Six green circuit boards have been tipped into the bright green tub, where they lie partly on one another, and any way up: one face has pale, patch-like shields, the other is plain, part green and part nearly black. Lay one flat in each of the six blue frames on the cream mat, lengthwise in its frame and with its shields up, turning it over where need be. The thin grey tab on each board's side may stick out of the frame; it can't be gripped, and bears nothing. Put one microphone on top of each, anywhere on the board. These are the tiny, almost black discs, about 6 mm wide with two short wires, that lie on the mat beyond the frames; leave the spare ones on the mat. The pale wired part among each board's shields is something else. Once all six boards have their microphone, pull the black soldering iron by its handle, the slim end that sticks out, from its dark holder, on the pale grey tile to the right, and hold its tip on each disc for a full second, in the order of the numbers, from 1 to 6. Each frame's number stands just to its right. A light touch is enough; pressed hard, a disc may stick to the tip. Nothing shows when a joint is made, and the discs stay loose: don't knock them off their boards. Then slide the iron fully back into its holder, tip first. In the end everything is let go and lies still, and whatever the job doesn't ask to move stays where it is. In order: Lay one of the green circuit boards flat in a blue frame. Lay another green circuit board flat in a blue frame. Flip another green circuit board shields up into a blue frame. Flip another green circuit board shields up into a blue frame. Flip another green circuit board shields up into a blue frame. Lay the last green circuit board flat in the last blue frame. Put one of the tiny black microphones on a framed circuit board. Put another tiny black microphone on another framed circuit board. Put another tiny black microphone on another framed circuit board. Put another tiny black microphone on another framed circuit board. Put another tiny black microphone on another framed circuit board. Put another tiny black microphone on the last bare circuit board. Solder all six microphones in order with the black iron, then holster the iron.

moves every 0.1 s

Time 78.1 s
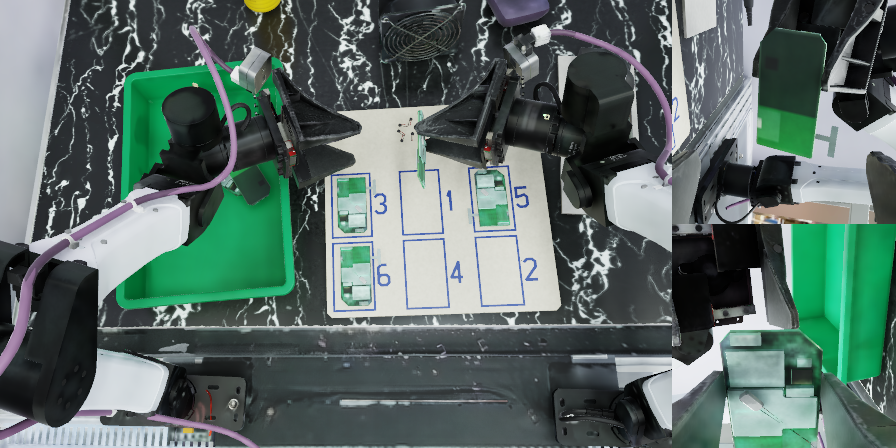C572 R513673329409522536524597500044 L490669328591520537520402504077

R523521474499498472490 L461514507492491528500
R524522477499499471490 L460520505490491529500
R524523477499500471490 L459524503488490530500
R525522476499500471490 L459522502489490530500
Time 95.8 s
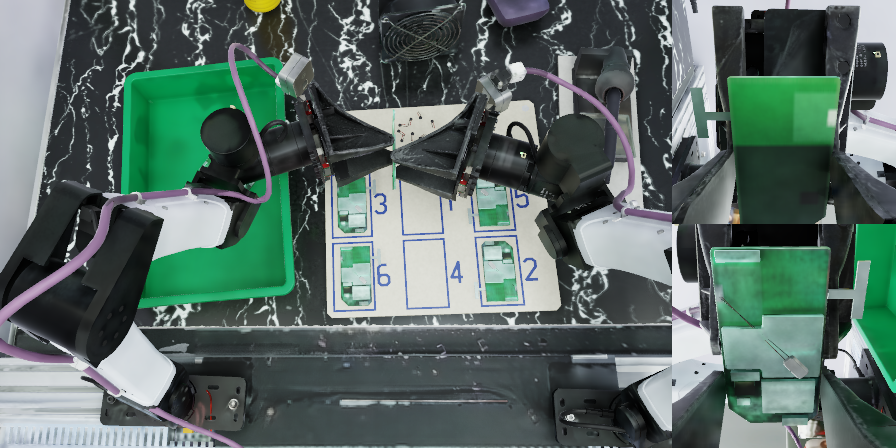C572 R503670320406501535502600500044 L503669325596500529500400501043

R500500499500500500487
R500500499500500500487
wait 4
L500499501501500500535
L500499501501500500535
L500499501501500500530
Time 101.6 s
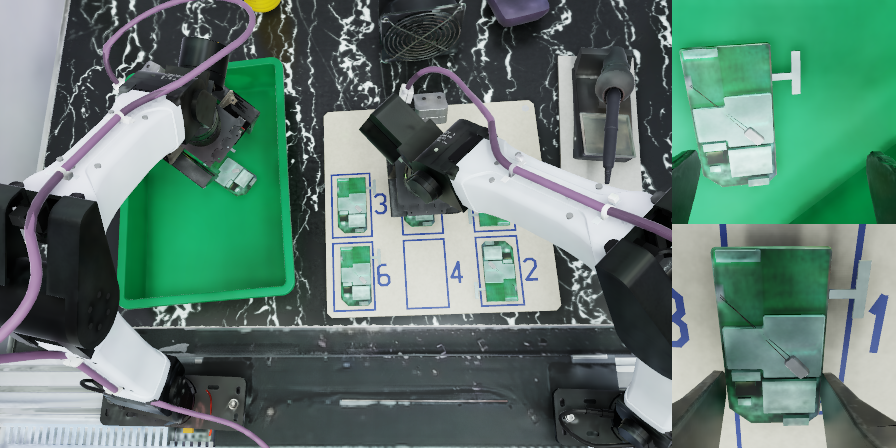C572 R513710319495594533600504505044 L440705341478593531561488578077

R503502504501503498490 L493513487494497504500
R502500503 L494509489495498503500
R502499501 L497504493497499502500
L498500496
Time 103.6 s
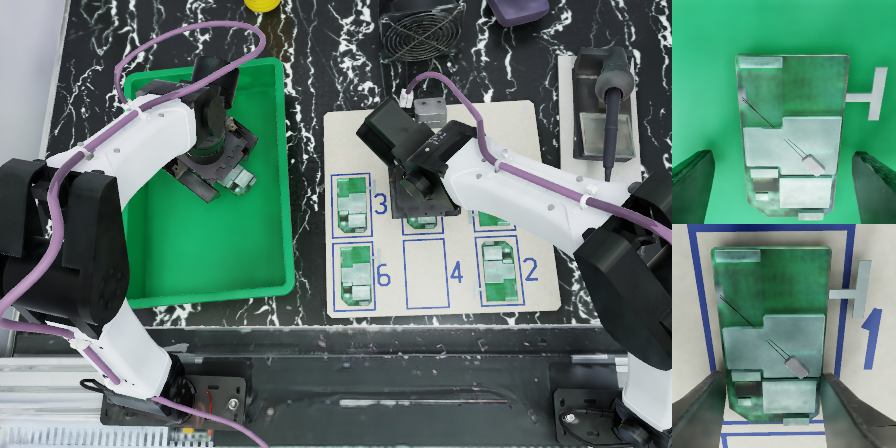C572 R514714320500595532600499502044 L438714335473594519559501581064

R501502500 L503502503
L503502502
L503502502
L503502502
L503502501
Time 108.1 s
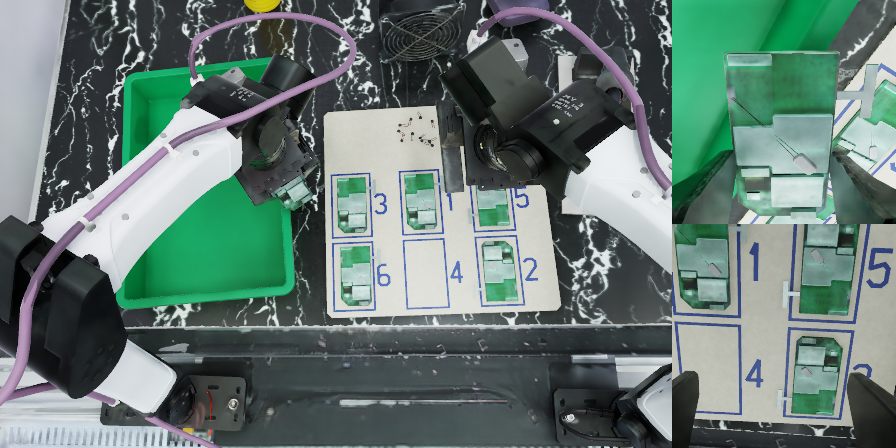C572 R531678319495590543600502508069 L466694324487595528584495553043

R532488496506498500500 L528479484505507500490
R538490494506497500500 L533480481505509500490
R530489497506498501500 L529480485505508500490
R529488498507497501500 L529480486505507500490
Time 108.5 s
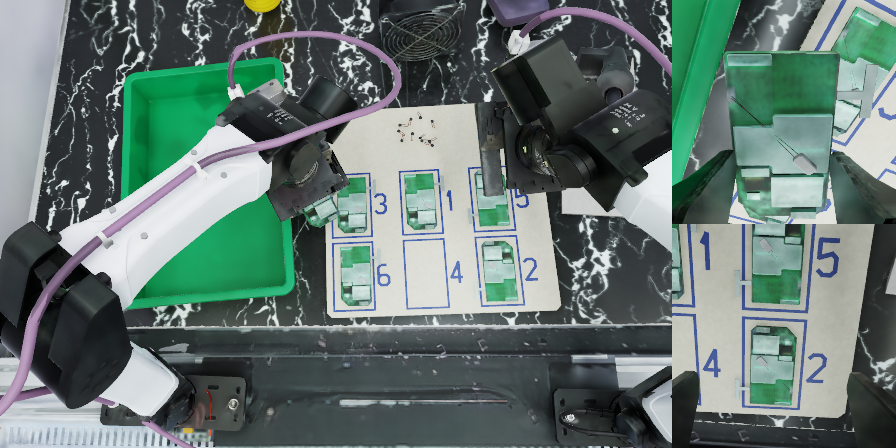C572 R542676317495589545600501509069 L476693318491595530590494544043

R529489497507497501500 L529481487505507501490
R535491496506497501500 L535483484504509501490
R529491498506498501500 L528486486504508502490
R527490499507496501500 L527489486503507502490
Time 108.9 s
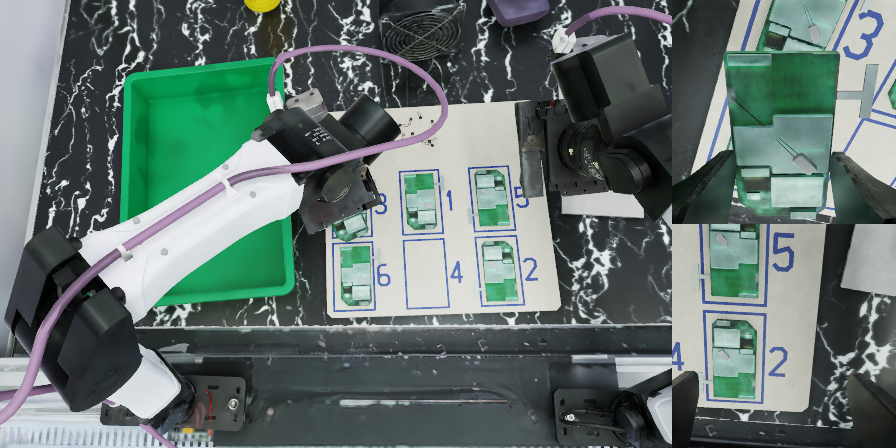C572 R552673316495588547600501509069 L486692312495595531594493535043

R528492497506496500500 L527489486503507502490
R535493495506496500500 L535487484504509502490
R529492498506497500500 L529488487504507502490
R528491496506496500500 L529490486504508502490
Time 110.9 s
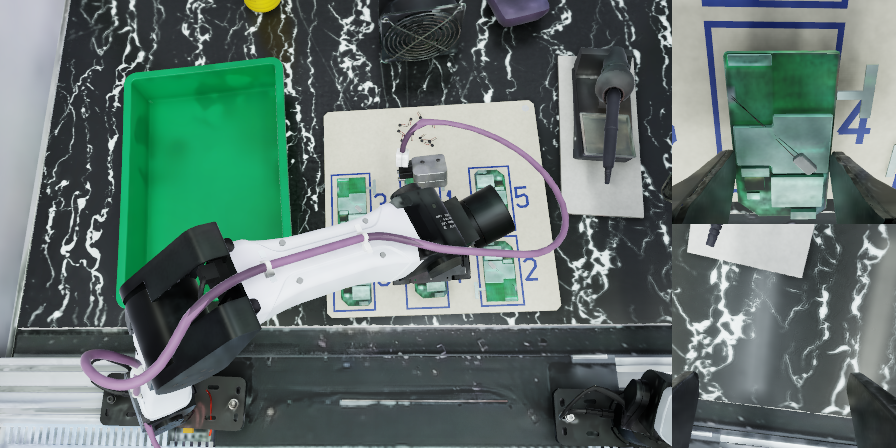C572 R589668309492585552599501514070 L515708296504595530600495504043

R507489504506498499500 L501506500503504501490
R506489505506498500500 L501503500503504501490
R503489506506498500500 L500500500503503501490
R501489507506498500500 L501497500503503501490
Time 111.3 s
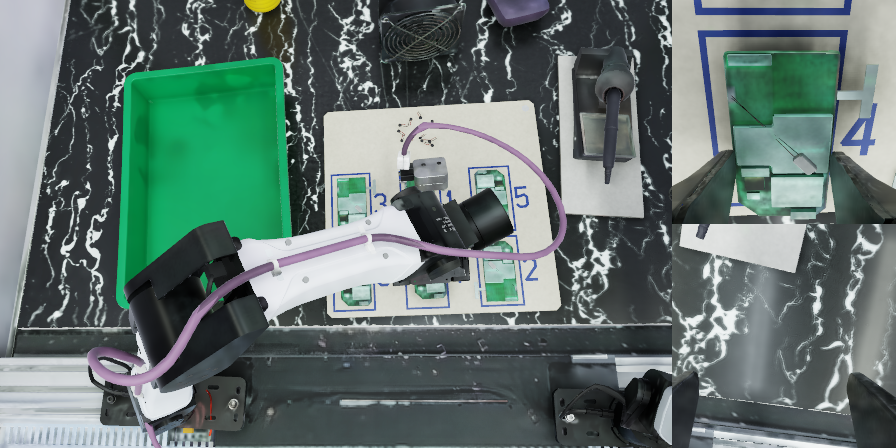C572 R591668309491585552599501515070 L515710296504595530600495503043

R500489508506499499500 L500496500503503501490
R500489508506499499500 L500496499502503502490
R501489508506499499500 L499496499502503502490
R501489508506499499500 L499496499502502502490
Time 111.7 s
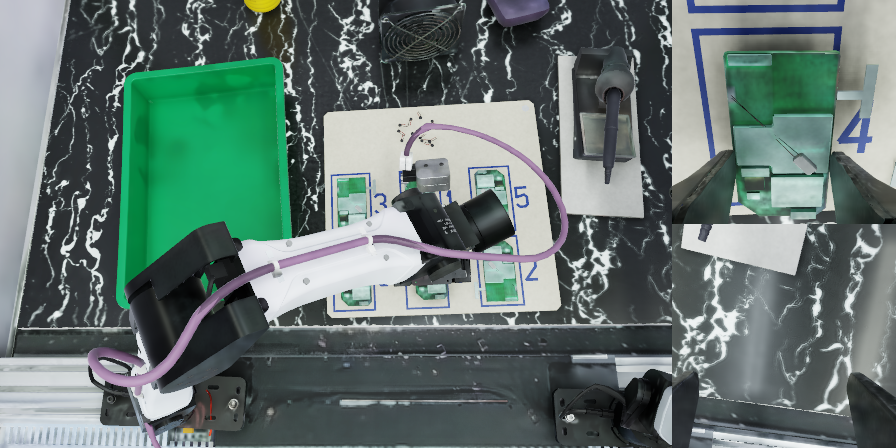C572 R591667309491585552599501516070 L516710296505595531600494502043

R501492507505499499500 L499496501
R501494505505500499500 L498496502
R501496504504500499500 L499496503
R501497502 L500496503
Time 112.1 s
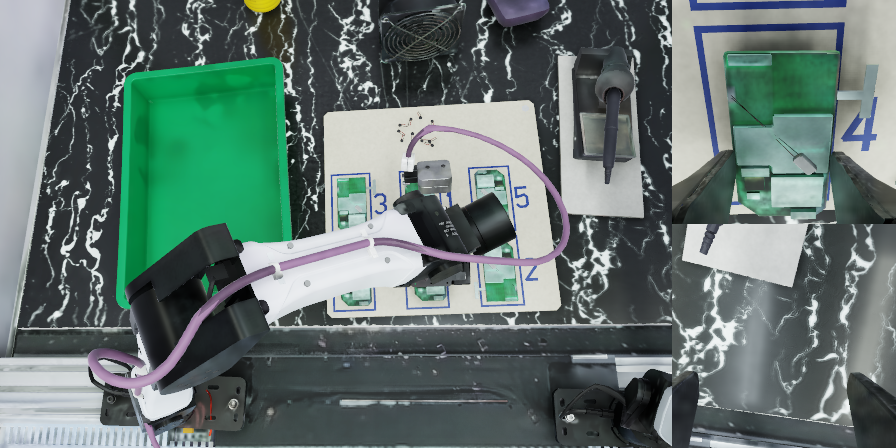C572 R591665311491583556599500516070 L515710295504595531600496501043

L502496503
L503496502
R500503499 L503497502
R500503498 L502498501
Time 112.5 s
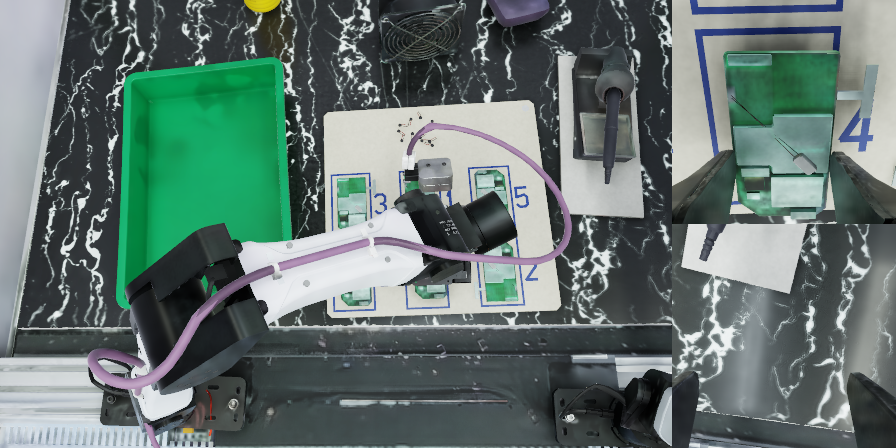C572 R591664311491582557599499516070 L515710296504595532600496501043

R500503498
R500503498
R500503498
R500503498
R500503498
R499503498
R499503498
R499503499
R499503499
R499503499
R500502499
hold
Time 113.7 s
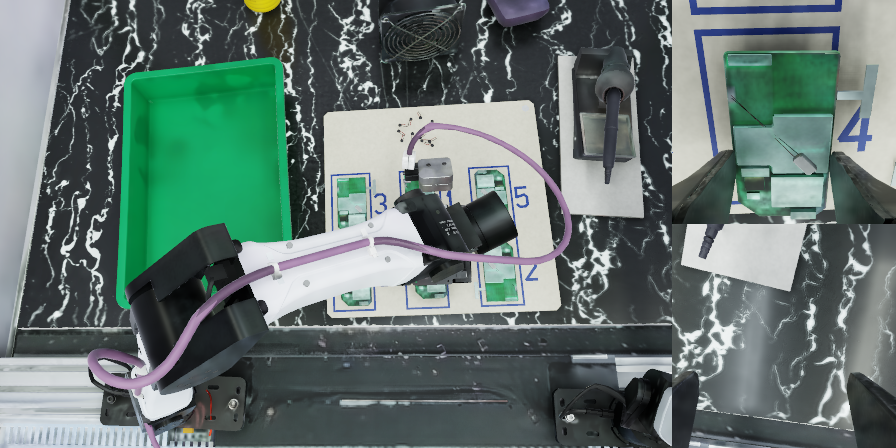C572 R591665311491582557599499516070 L516710296504595532600496501043

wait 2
L499503499
L499506499499500501490
L497509498499500502490
L496512497498500504490
L495515496498500504490
L495517497498499505490
L496514497498499504490
L496511497499500503490
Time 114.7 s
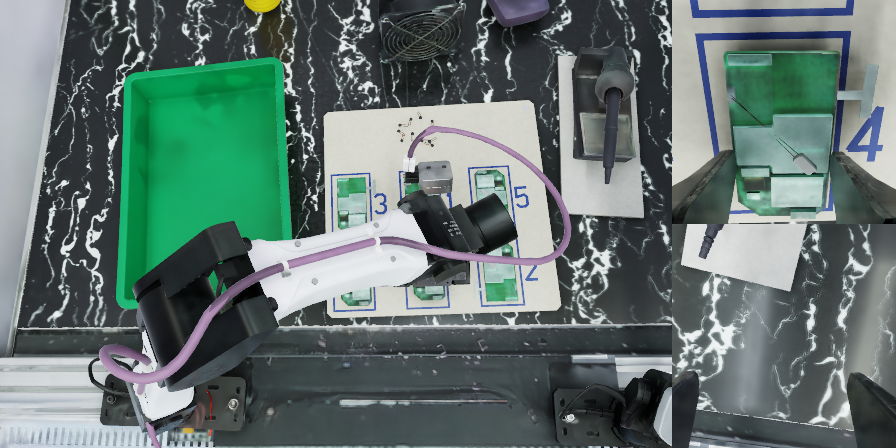C572 R591665311491582557599499516070 L515712296501595531600498501043

L498508498
L499506498
L498506498
L498506498
L497506498
L497506498
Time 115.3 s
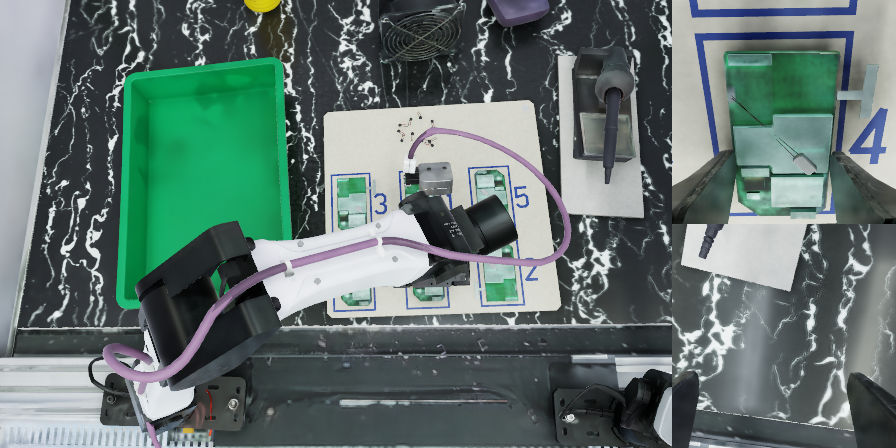C572 R591665311491582557599499516070 L515713295501595531600499501043

L497505499
L497504499
L497503499
L497502499
L497502499
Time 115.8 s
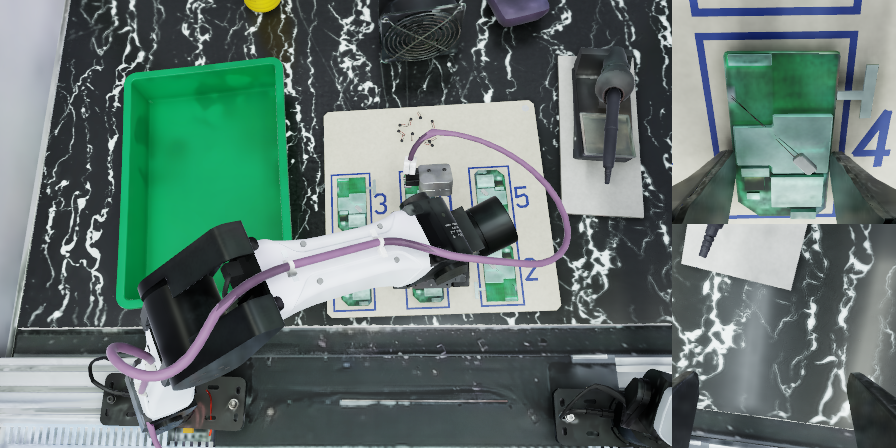C572 R591665311491582556599500516070 L515713295500595531600500501043

L498502499
hold
hold
hold
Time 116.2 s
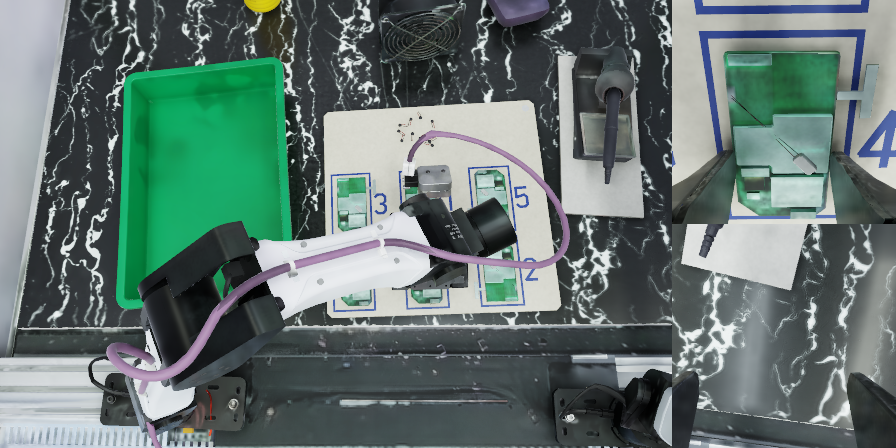C572 R591665311491582556599500516070 L514714295500595531600500501043

R500499500500500500465 L500500501500500500540
R500499500500500500465 L500500501500500500540
R500499500500500500473 L500500501500499500539
L500500501500500500508
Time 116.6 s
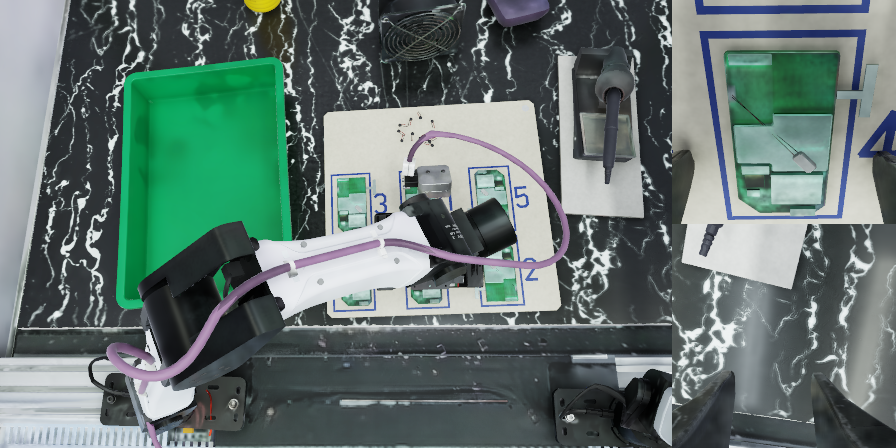C572 R591665311491582556599500516035 L514714295500595531600500501085

hold
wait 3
R489503508
R478508516
R470512522 L503484501501500496500
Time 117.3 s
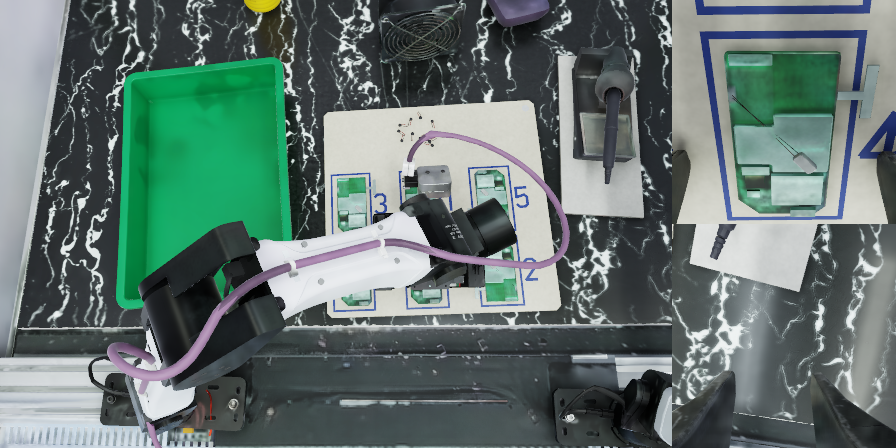C572 R587666312490583555598500519035 L514714295500595531600500501087

R468515527 L505469502503499493500
R472518527502505501500 L508455503505499489500
R482516520502506501500 L509455503505499489500
R482516521502506501500 L507446503505498487500
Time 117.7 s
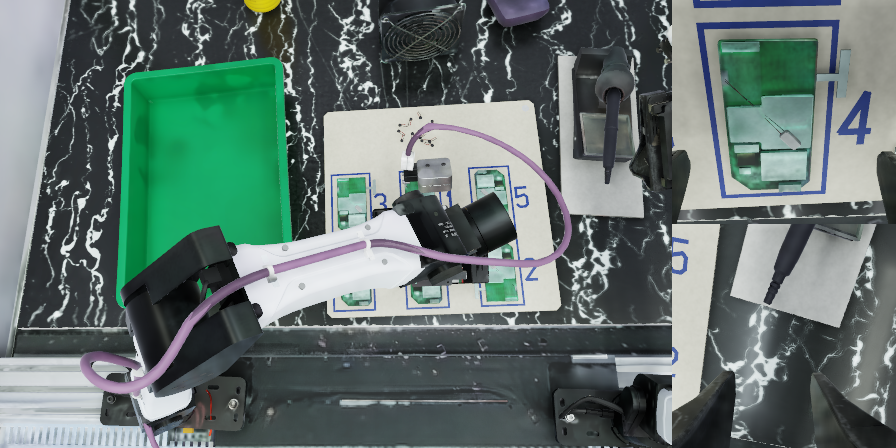C572 R577670318488583555598501521035 L516707296505594533600494501087

R479515523503506500500 L504445502505496488500
R472517527503505500500 L502441502505495488500
R478515521502504500500 L503449501505496489500
R479515521503505500500 L496449505505496488500
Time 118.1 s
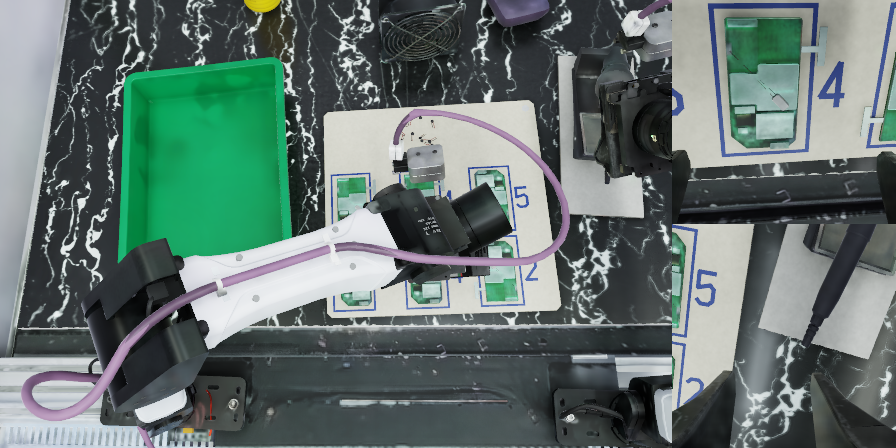C572 R569673324488583555598501521035 L515696296511592537599487504087

R479515522503506500500 L487450507506495488500
R472517526503505500500 L479447508506495487500
R477515521503504500500 L480458507504495490500
R479512522504505501500 L474465510504495490500
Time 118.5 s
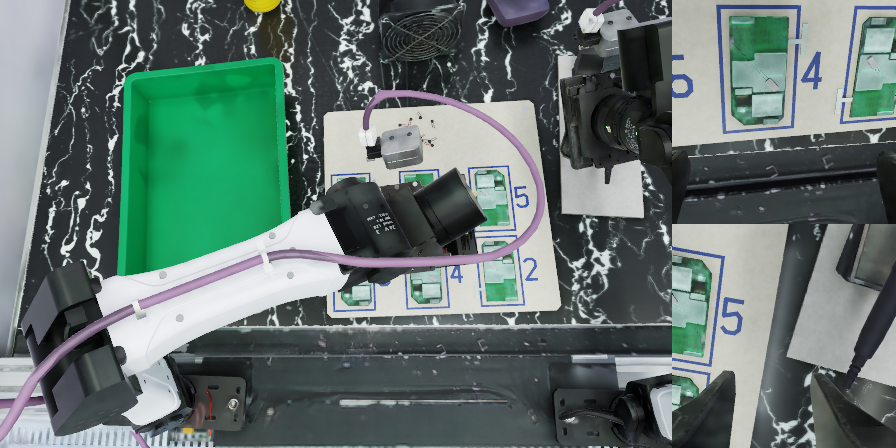C572 R561679328488584554598501520035 L511683297519589542597476506087

R478508525505505501500 L469473511504495491500
R472510529505505501500 L461476511504495491500
R476507525505504500500 L473474510504497490500
R475502528507504501500 L476471511505499488500
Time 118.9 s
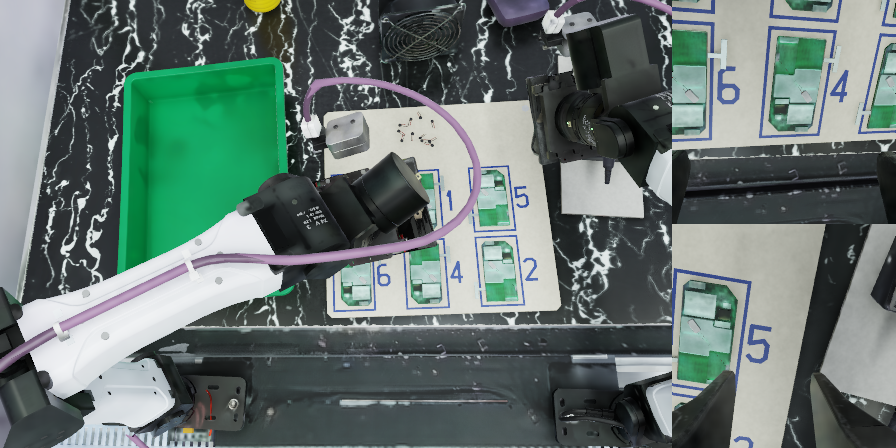C572 R554685332489585552598501520035 L499678300520587546595471512087

R475497531509505501500 L475475510505500488500
R468498536509504502500 L467478510505500487500
R474499529507504502500 L476478508504500489500
R475500528507504502500 L479475508505501487500
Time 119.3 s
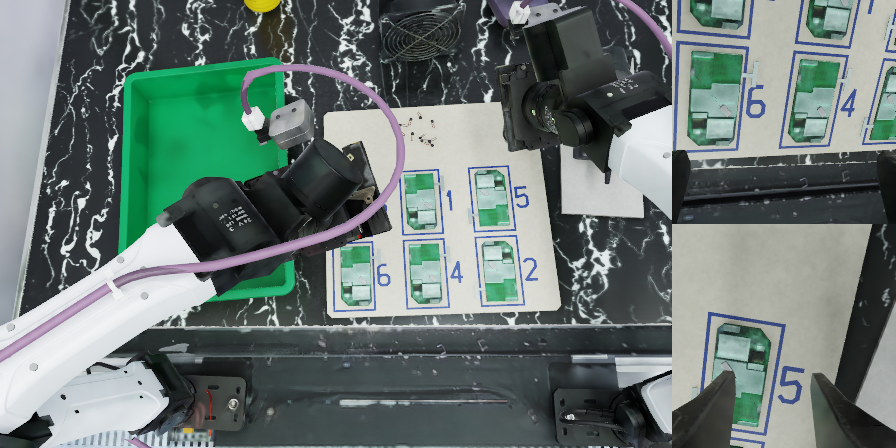C572 R546688338488584553598501519035 L488673303524583551592464516087

R474500529507504501500 L479476509505502487500
R468501534508504501500 L470478510505501487500
R473500528507503501500 L478479507505502489500
R474501527507504502500 L480476507506503488500
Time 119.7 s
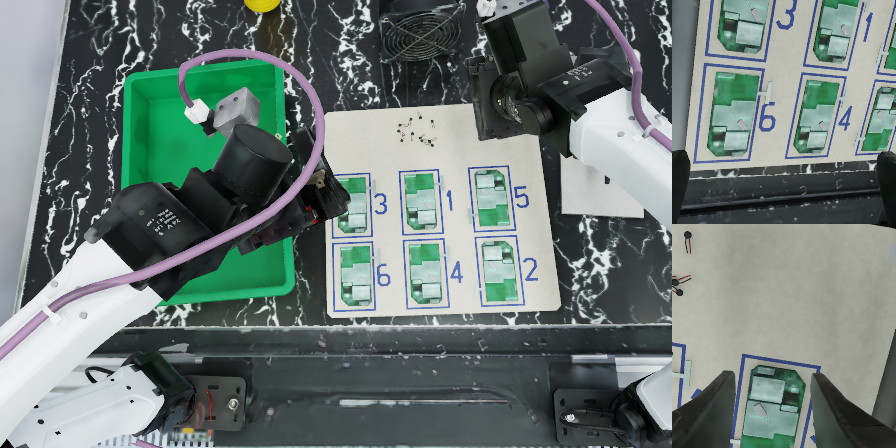C572 R537691344488583554598501519035 L478669306528579555588456519087

R474500528507504502500 L480478507506504488500
R467501533507504502500 L471478510506502487500
R472500527507503502500 L479479507506503489500
R473504525506503501500 L482476506507505488500
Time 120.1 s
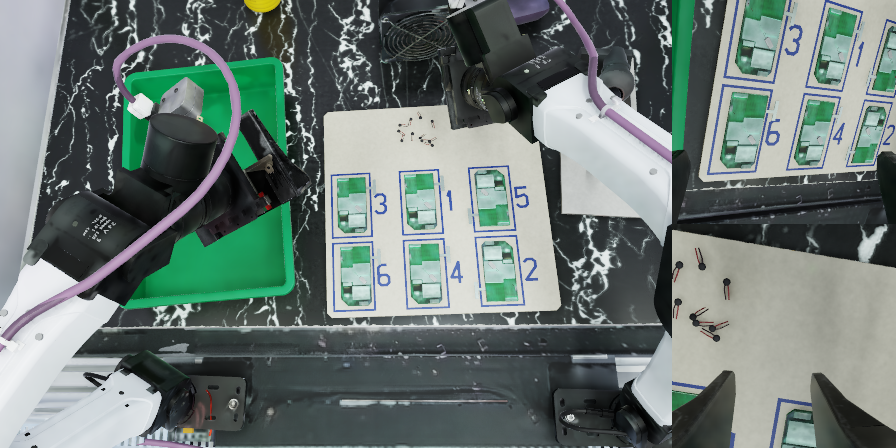C572 R529695350488583555598502519035 L467665310530575559583449522087

R475506524506504501500 L481477506507506488500
R471507529507504502500 L475478508507504487500
R475506524506503502500 L480479506507504489500
R482508518506503502500 L488479503507507490500
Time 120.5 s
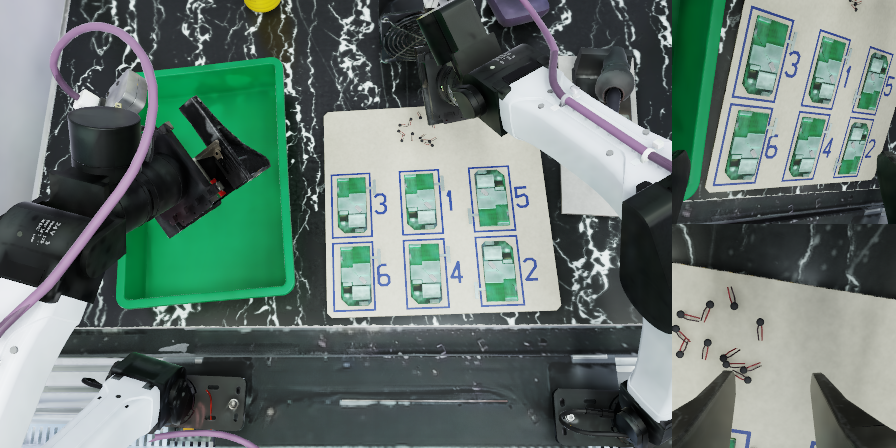C572 R522700354488583555598502519035 L456661313533571563578442525087

R489507515506504501500 L493481502507508491500
R491507515507504501500 L493482502507507491500
R491508513506503501500 L493481502507506492500
R492508511506503501500 L497481501507507493500
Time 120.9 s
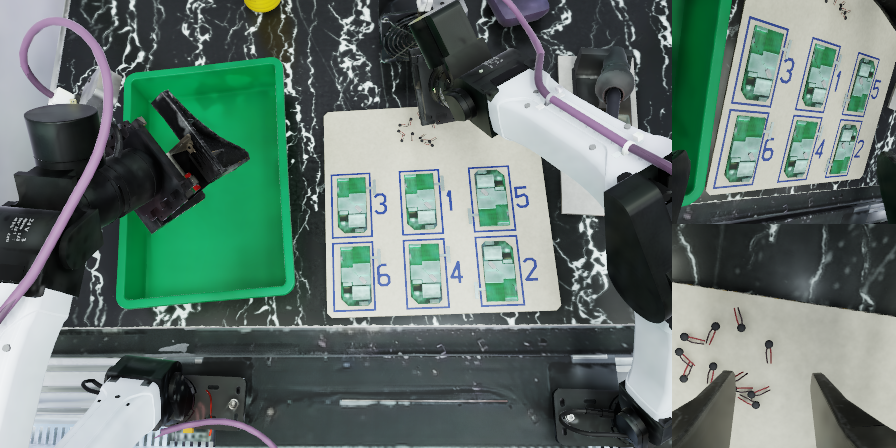C572 R521703356488582556598502518035 L451659315536568564574438524087

R493506510505503501500 L499482500507507494500
R494506509505503501500 L500482500507507495500
R495508507504502501500 L500481501507507495500
R496508506504502500500 L500481501507506495500
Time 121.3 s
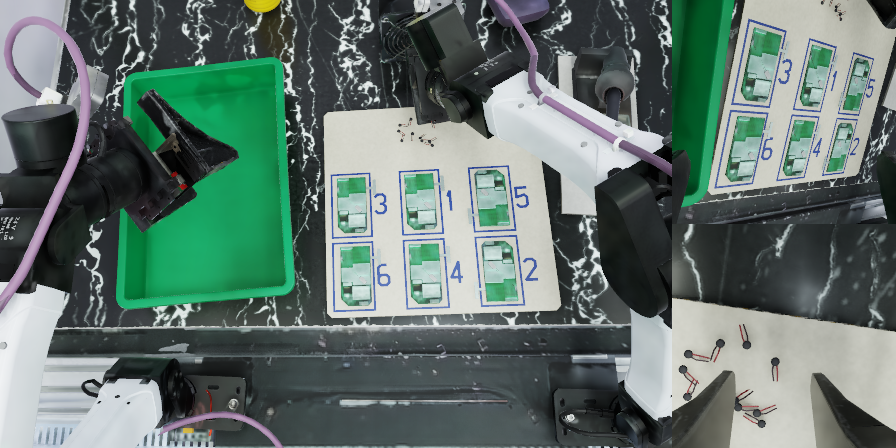C572 R520705358487581558598503518035 L449659315538566564573436523087

R496508505504502500500 L500480502507505495500
R497508503503502500500 L502480502507506495500
R498507502502502499500 L504481502507506496500
R499506501502502499500 L506481502507506497500
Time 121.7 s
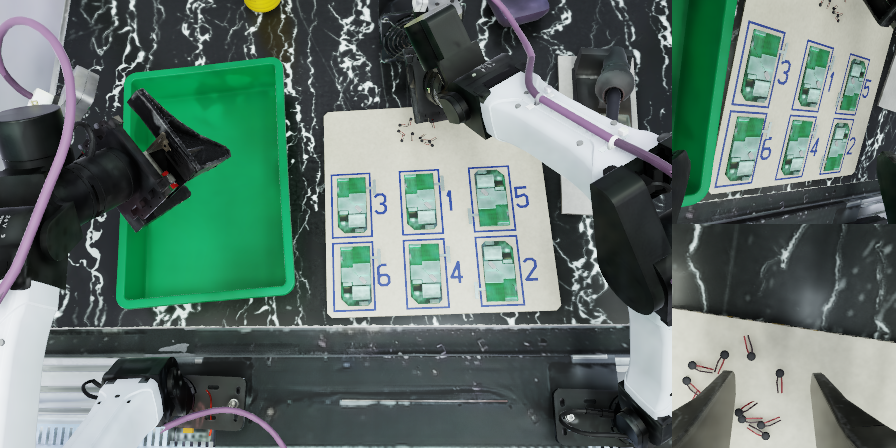C572 R519706359487580558598503518035 L447658315539566564572434524087

R499506500502502499500 L507481501507506497500
R499504500502502499500 L507481501507505497500
R499504500502502499500 L507481501507505497500
R500505499 L505483502507504497500
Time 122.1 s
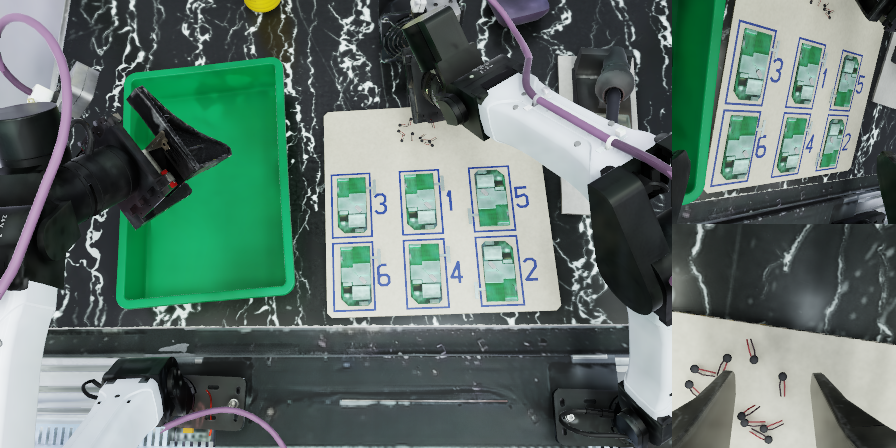C572 R518706359487579560598503518035 L448656315542564565571433520087

R501505499 L504488501505503498500
R502504499 L502492501504502499500
R501502500 L501495502503501500500
L500497502
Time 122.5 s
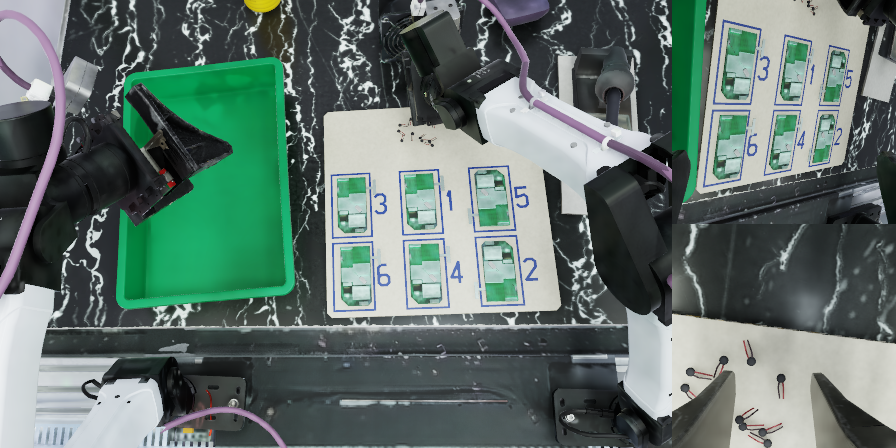C572 R519707359489579560599502516035 L449654315544561566571431516087

L499499502
hold
hold
hold
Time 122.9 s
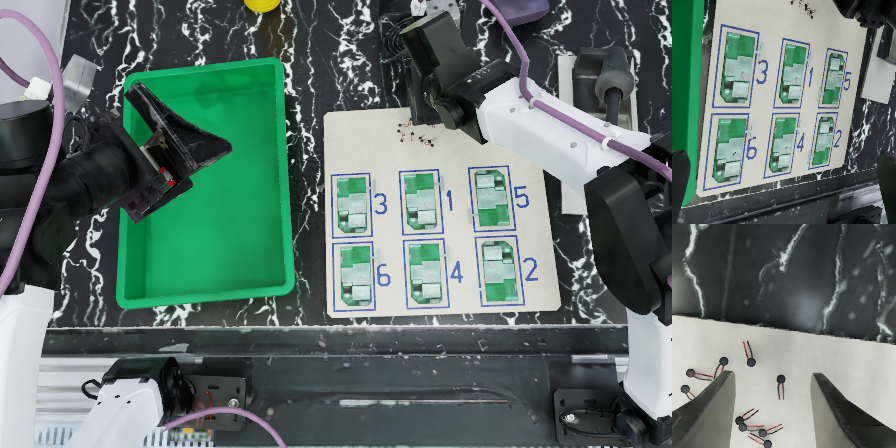C572 R519707359489579560599502516035 L449654315544560566571431515087

hold
R501506498499500500481
R501511498498500499481
R501514497497500499486
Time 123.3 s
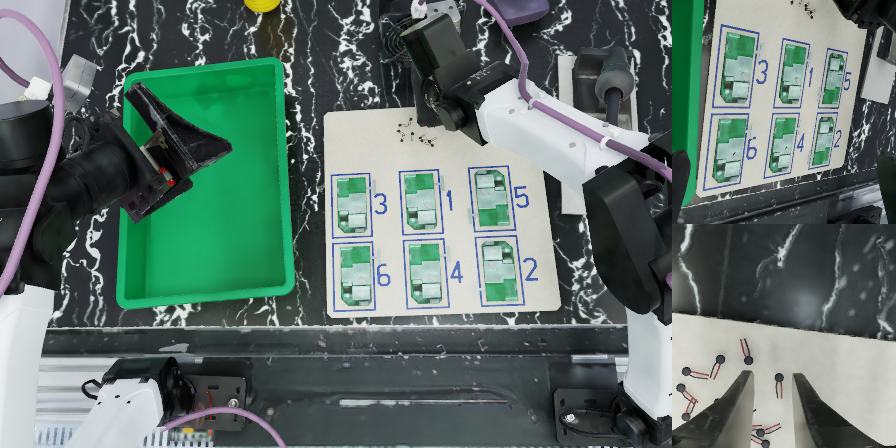C572 R519709359489580559599501516017 L449654315544560566571431515087

R501513498497500499500
R501510499
R500508499498500499500
R500508499
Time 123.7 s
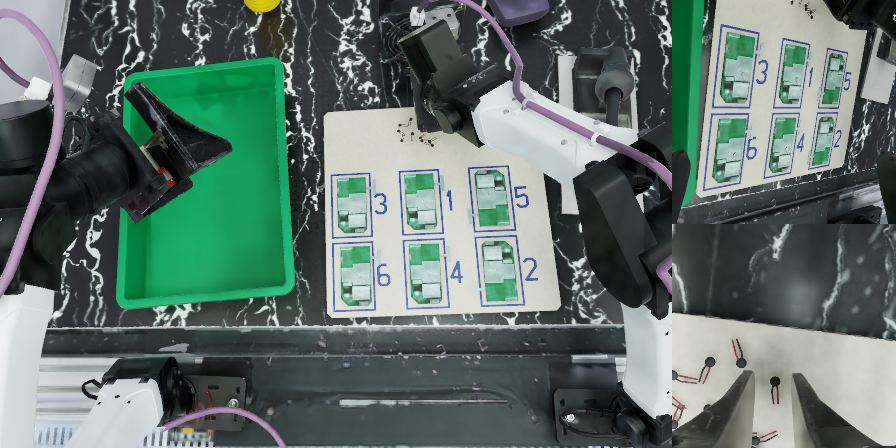C572 R519713358490581557599500516016 L449654315544560566571431515087

R500509499
R500505500
R500503500
R500502500
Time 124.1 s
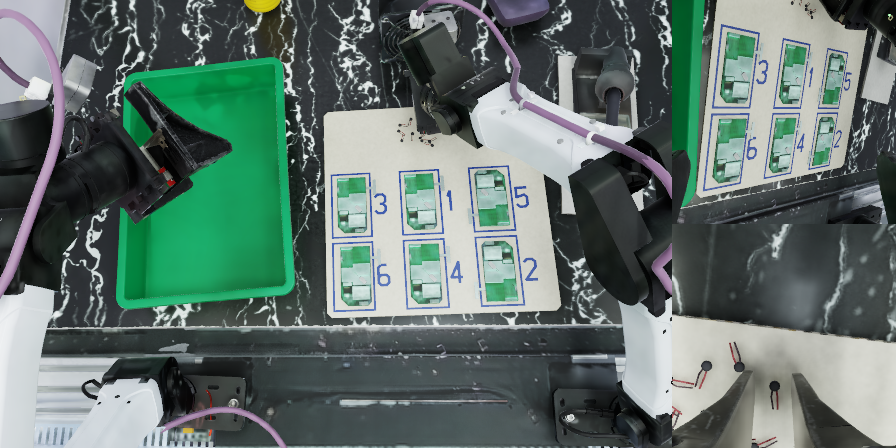C572 R519714358491581557599500516016 L449654315544560566571431515087

R500502499
R500503499
R500503499
R501503499
R501502499
R500502499
R501502499
R501502499
R501502499
R501502499
R500502499
R500502499
R501502499
R501502499
R500502499
R500502499
R501502499
R500502499
R500502499
R500502499
R501502499498500500490
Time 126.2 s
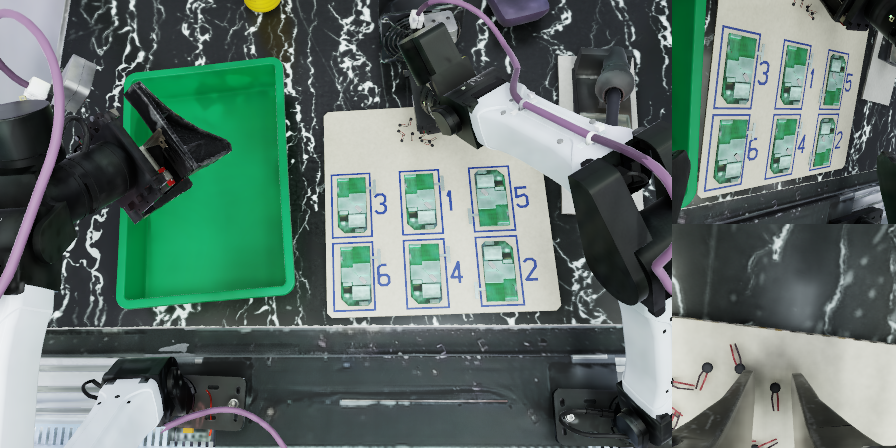C572 R519714358491581558599500516015 L449654315544561566571431516087

R500502499498500500490
R500502499498500500493
R498502498
R498502498
R497502498
R497502497
R497502497
R498502498
R498502498
R497502497
R497502498
R497502497
R498502498
R496487500501499503500
R495471502504499504500
R490453495504499505500
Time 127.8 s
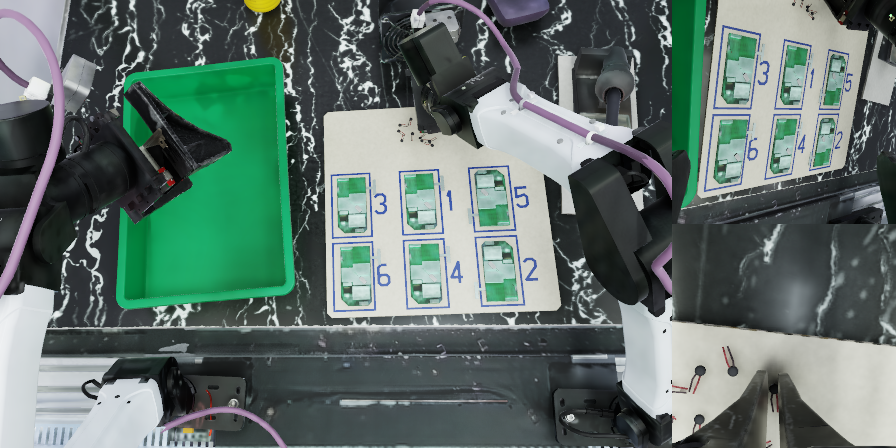C572 R520714358492581558599499515004 L449654315544561566571431516087

R486435487504499505500
R479435475504499505500
R473438469506499506500
R471448466507500506500
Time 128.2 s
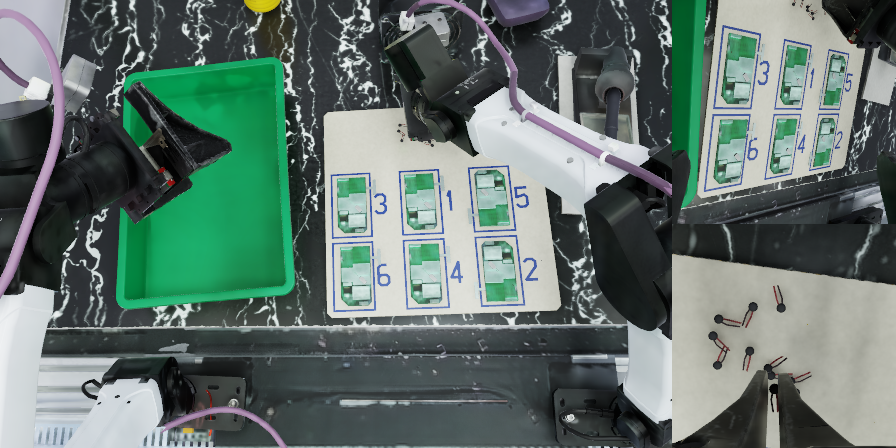C572 R514705350489582557599502517004 L449654315544561566571431516087

R483464473505501504500
R488473472503503502500
R488475472504503502500
R484472466505503503500
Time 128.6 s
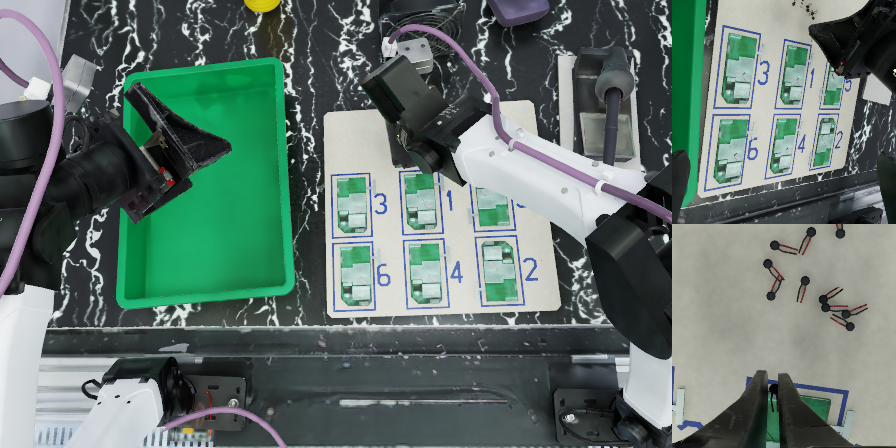C572 R509705339489583555598501517004 L449654315544561566571431516087

R486468474506503503500
R483467474506503504500
R485468475506504504500
R485471468506504503500
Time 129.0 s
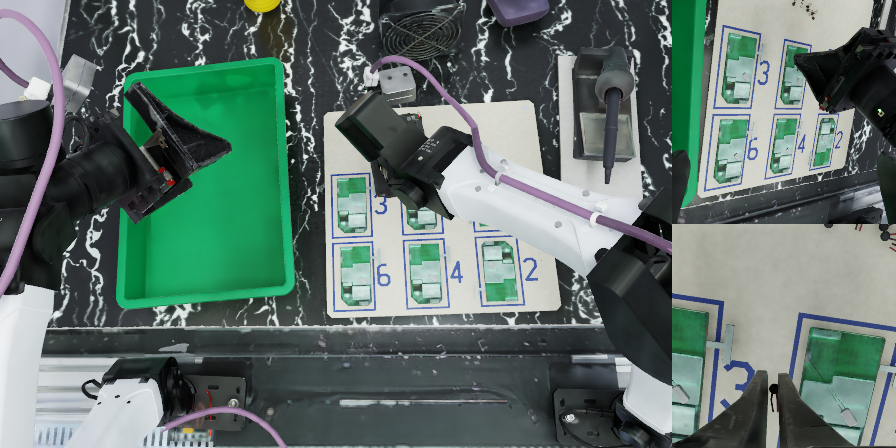C572 R503704329489583555598502518004 L449654315544561566571431516087

R489472475505503503500
R486472473505503504500
R486472474505504504500
R485473468505504503500
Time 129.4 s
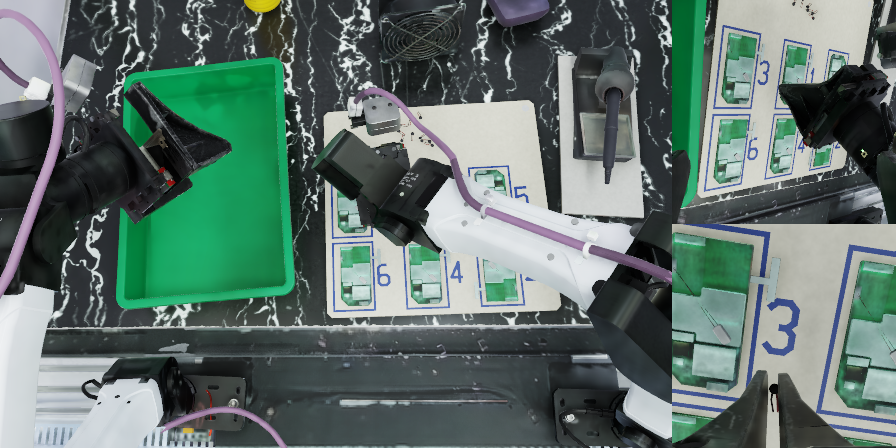C572 R498703319489583554598502517004 L449654315544561566571431516087

R488473475505504503500
R487474472505503504500
R489475473505504504500
R488475471505504504500
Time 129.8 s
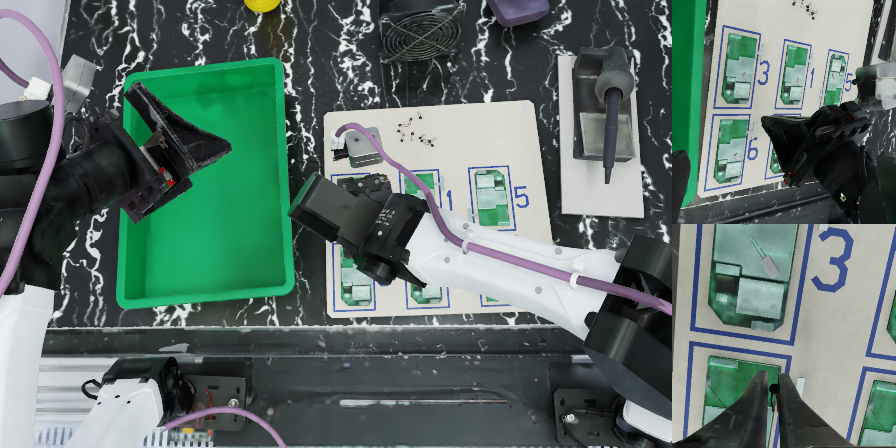C572 R493704308488583554598502518004 L449654315544561566571431516087

R489475475505504504500
R492482483505504504500
R497488493505504504500
R499492497505504503500
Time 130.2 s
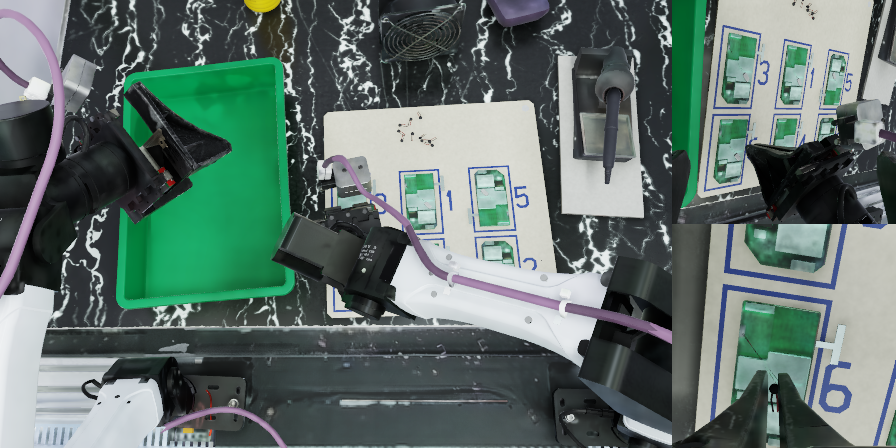C572 R490705300489583554598502517004 L449654315544561566571431516087

R498494499505503503500
R495493502506503504500
R493493502506502504500
R494495502505502503500
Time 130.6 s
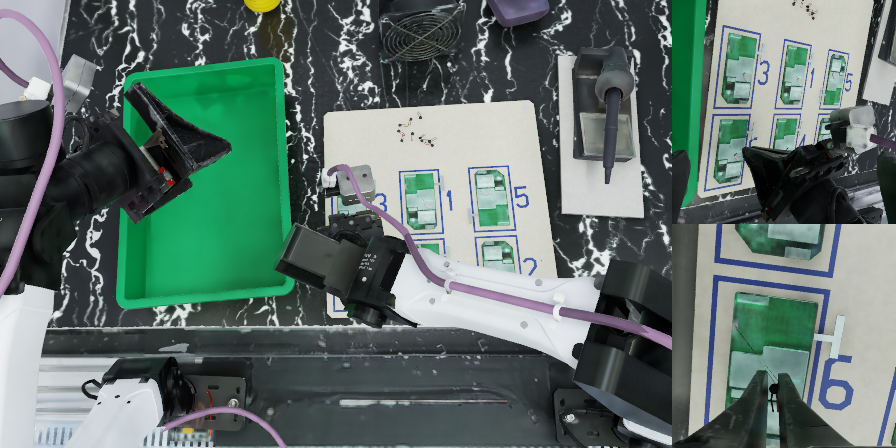C572 R490707298489583555599503515004 L449654315544561566571431516087

R494495502505501503500
R494495502505501503500
R495495502505501503500
R495492504505501503500
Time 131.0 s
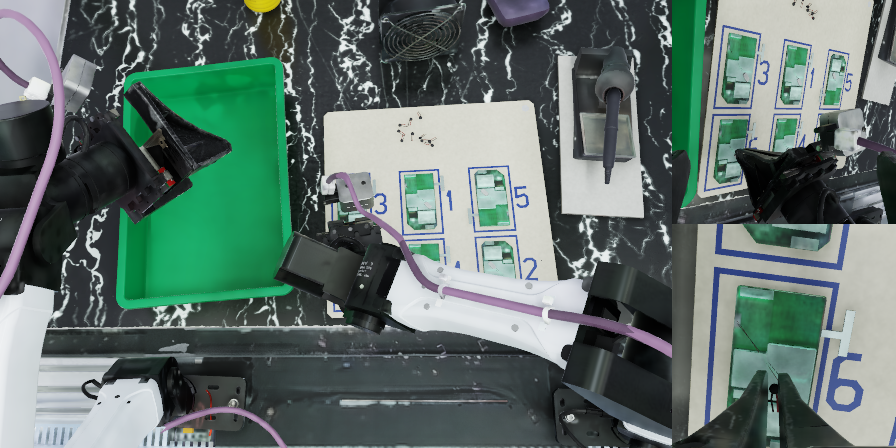C572 R489709297489583555599503515004 L449654315544561566571431516087

R496490505505501503500
R496488506505501503500
R496487506505501503500
R497487506504501502500
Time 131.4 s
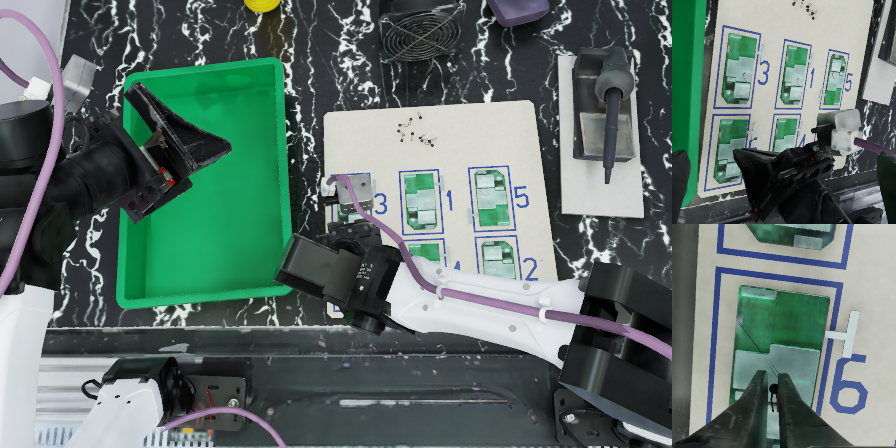C572 R489710297489583555599504515004 L449654315544561566571431516087

R497487506504501502500
R497487505504501502500
R497488505503501502500
R496488503503500502500
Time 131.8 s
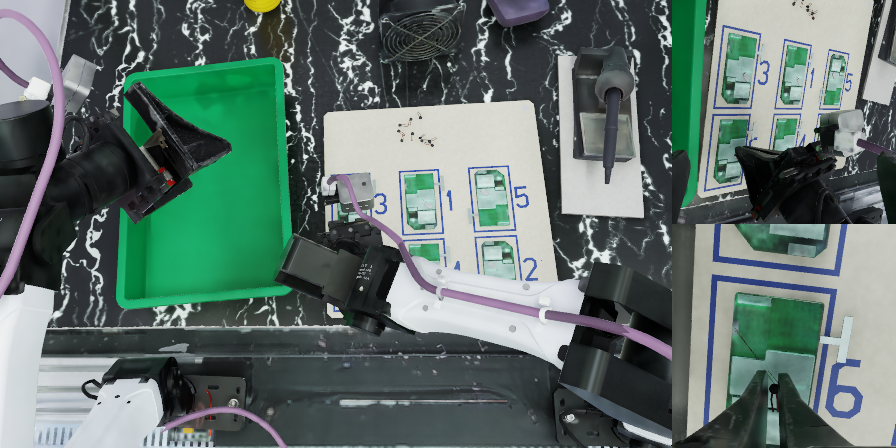C572 R489710298490582557599502514004 L449654315544561566571431516087

R496489503502500503500
R495489502501500503500
R495490502501500503500
R496493501
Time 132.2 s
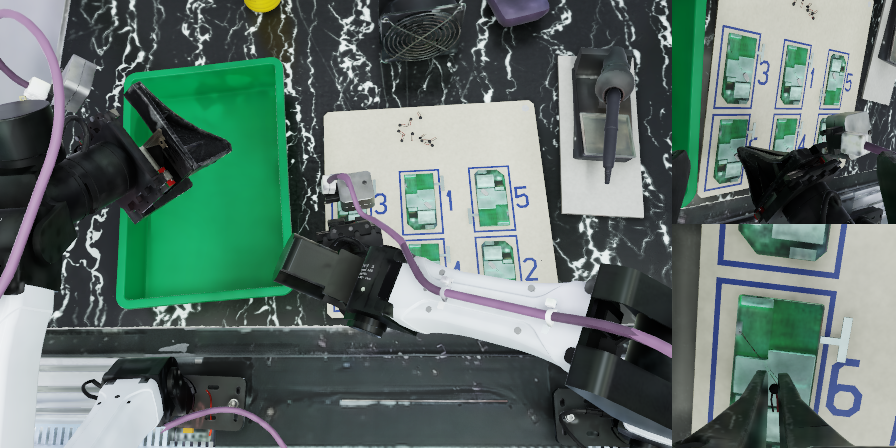C572 R489708298489581558599503514004 L449654315544561566571431516087

R496495501
R497497501
R497498501
R498499500
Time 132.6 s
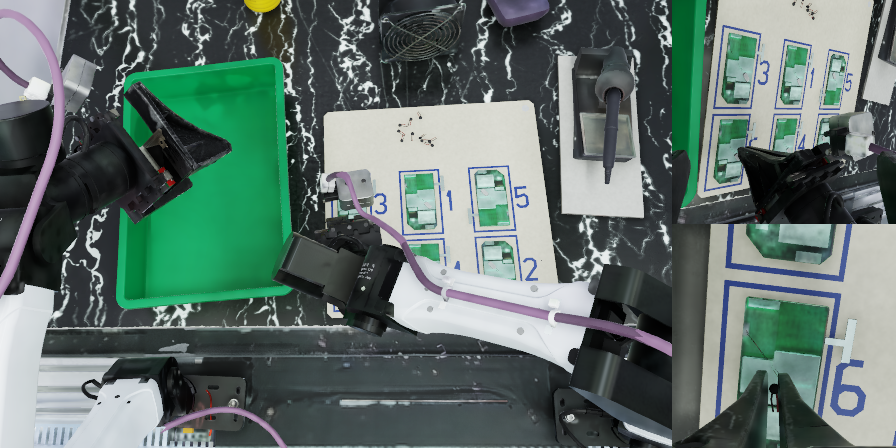C572 R489707299488580558599504514004 L449654315544561566571431516087

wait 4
R501505499499500499500
R502508499499500498500
R502511499499500497500
R503514498498500496500
R504517498498500496500
R504519498498500495500
R505522498498500494500
R505521498498500494500
R505518498498500495500
